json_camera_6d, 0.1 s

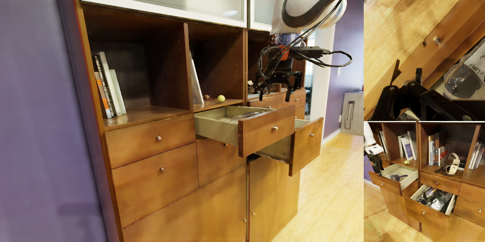R 331 -72 637, 1 95 31, -98 -6 20, 85. Camera 474, -8 -97 -22
{"arm": {"position": [0.331, -0.072, 0.637], "rotation": [-0.212, 0.307, -0.928, -0.977, -0.061, 0.203], "gripper": 0.085}}

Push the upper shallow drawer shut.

{"arm": {"position": [0.352, -0.055, 0.603], "rotation": [0.035, 0.392, -0.919, -0.998, -0.038, -0.054], "gripper": 0.085}}
